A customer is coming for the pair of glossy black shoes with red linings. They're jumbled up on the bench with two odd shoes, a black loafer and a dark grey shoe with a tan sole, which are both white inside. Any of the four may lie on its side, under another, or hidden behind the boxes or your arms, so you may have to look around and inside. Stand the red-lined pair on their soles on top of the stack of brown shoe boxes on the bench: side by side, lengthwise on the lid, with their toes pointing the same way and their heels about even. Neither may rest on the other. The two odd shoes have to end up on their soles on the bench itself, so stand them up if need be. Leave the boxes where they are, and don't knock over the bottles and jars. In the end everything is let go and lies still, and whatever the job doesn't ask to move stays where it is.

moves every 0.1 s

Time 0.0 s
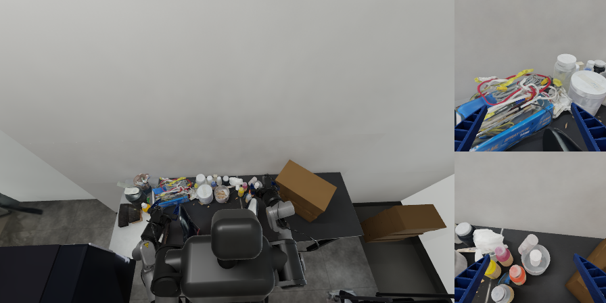C556 R552788387485559579598501518102e581778281 L422788357524526594597500476102e437776234

R495497492492498500460
R490494483485496499460
R489486484485495498460e615412557
R495492479482493493465e597399558
R499494477480495492477e559402556
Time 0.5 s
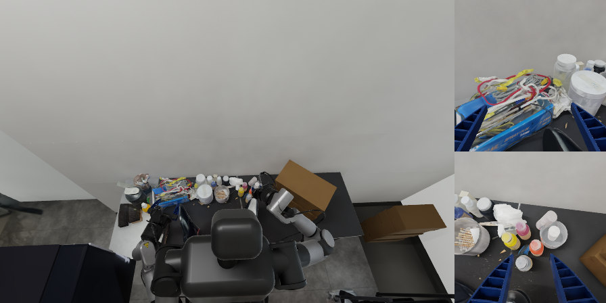C556 R546786377480579558597507524040e607754301 L422788357524526594597500476102e437776234

R502490483483496491490
R496491485484497493500
R495491486484498494500e498439537
R496491487484499492500e492441534
R497491488484501491500
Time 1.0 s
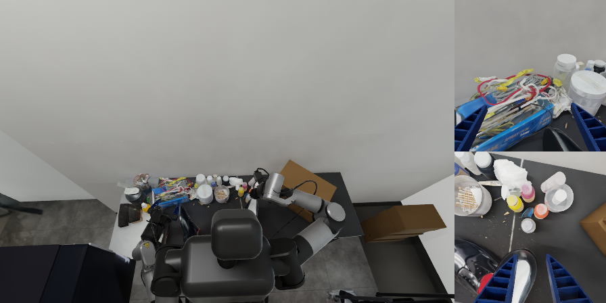C556 R544784366489595529596503526035e610723320 L422788357524526594597500476102e437776234

R496491488485502491500
R497492489485503491500
R497493490486505491500
R497494491486506491500
R497495491486507491500
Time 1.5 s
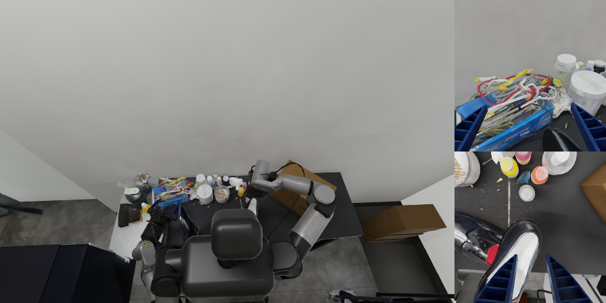C556 R542781358505600501598494519035e596704332 L422788357524526594597500476102e437776234

R497495492487508490500
R498496492487509490500
R498496493488510491500
R500498498493506494500
R501499498494505495500
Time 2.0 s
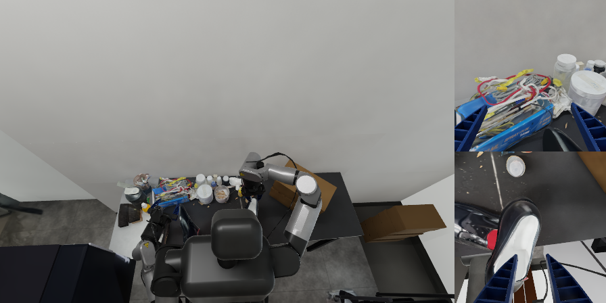C556 R541780354518596480598483508035e581694338 L422788357524526594597500476102e437776234

R500500494492506495500e477488504
R500500495493507494500
R501500499497504496500
R501501497496504497500
R500502495493506496500e481496504
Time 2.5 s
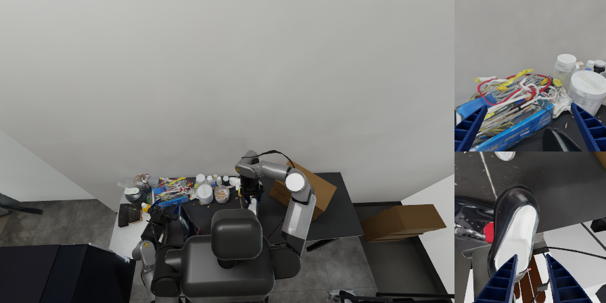C556 R540780351522592467597477501035e572691339 L422788357524526594597500476102e437776234

R501503496492507495500
R502503499495505496500
R502501501499502498500
hold
hold
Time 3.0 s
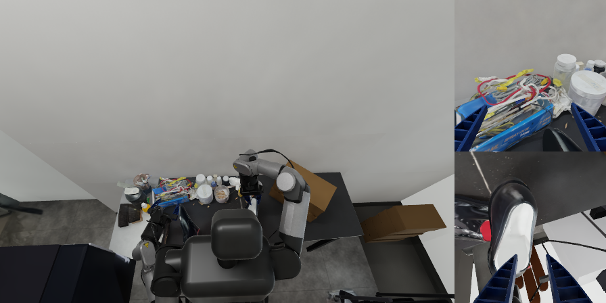C556 R541781350524589461596473497035e567690340 L422788357524526594597500476102e437776234

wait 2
R504512495
R507523489500500501500
R509527486
R508524487e515515502
R505515492e512512501
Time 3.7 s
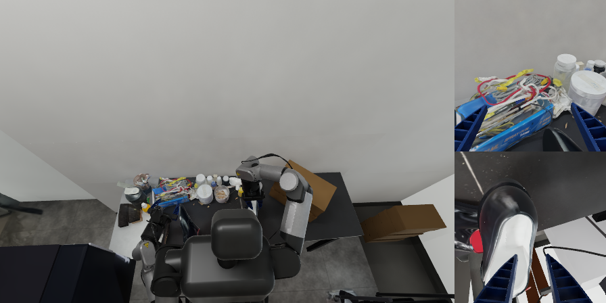C556 R544791346524589461596473497035e570694341 L422788357524526594597500476102e437776234

R502513492499500502500
R502513494
R504513493
R503508496
R503507497
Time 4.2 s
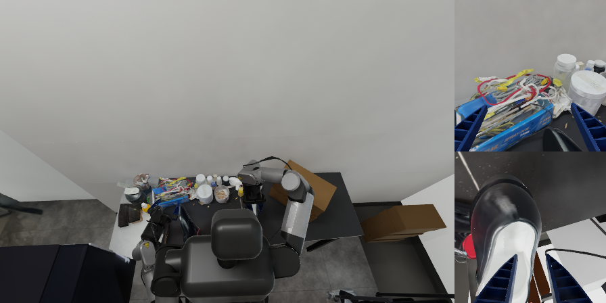C556 R545796343522589461597475497035e573697341 L422788357524526594597500476102e437776234

R502507497
R502507496
R502507497
R503507497
R503507497
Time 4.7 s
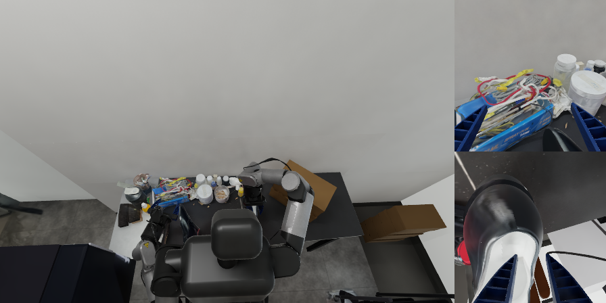C556 R545799342522589461597475497034e573698341 L422788357524526594597500476102e437776234

R502506497
R501503498
Re503505500
Re503505500
hold
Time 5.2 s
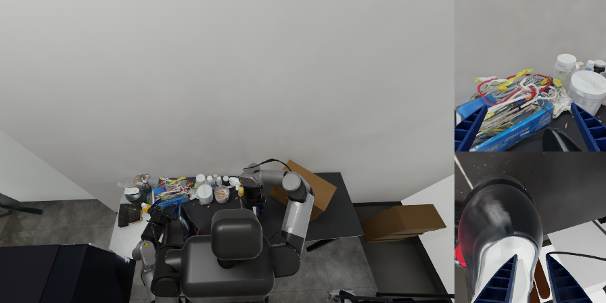C556 R546800341522589461597475497034e574699341 L422788357524526594597500476102e437776234

hold
hold
R500501500500500500466
R501501500500500500466
R500500500500500500479
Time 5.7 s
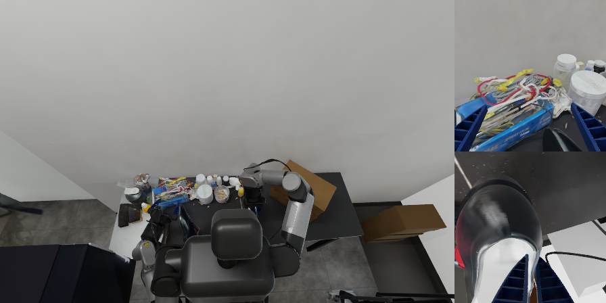C556 R546800341522589461597475497008e574700341 L422788357524526594597500476102e437776234

R500500500500500500493
R500500500500500500493
R500500500500500500493
R500494500
R500488501
R499479502
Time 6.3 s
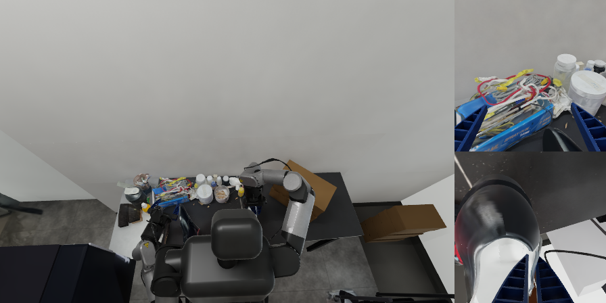C556 R546798341523589461597474497007e575698341 L422788357524526594597500476102e437776234

R499474502
R499469503
R500467503
R499479503
R499492501
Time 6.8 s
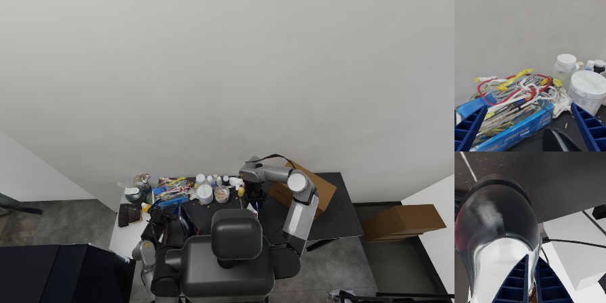C556 R546786343522589461597474497007e577692339 L422788357524526594597500476102e437776234

hold
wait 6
R514503506502494501493
R528506511503488502493
R528506510503490501493
R526510508503490501493
